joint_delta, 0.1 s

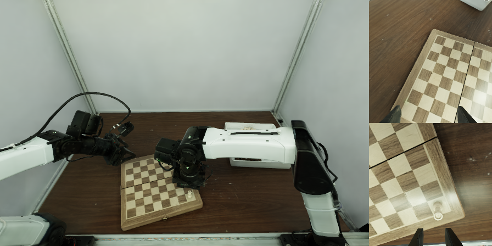R joints 71 120 105 -70 8 77, 162 -5 101, 16 3 -99, -11 -99 -5, 26. L joints -23 65 44 -25 22 20, 268 216 162, 44 -60 -67, -80 -61 1, 60. Camera -177 6 656, 78 0 -63, -1 -100 -1

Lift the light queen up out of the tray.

R451462522440496371509 L500500500500500500499
